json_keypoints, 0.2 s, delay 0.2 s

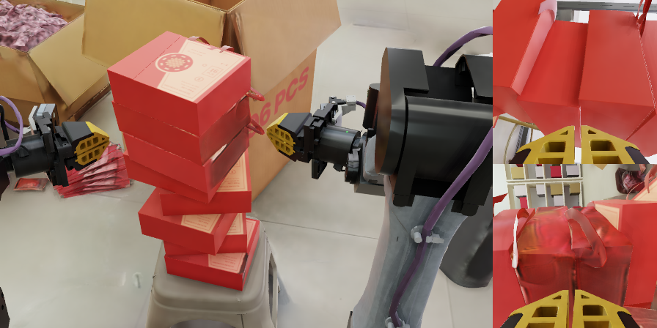R 369 -91 153, 36 93 -11, -7 -10 -99, 0. L 315 179 147, 63 -77 -13, 13 -6 99, 0. Camera -218 -122 618, 73 9 -68, 13 -99 1
{"right": {"points": [325.9, -202.5, 166.7, 369.7, -90.4, 163.1, 368.4, -92.3, 143.2]}, "left": {"points": [239.7, 270.7, 162.3, 316.5, 178.1, 157.0, 314.0, 179.3, 137.2]}}

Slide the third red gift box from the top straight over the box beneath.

{"right": {"points": [310.9, -184.7, 144.4, 348.4, -70.4, 139.1, 347.4, -72.8, 119.2]}, "left": {"points": [215.5, 237.6, 145.1, 281.2, 136.8, 139.3, 279.5, 138.8, 119.5]}}
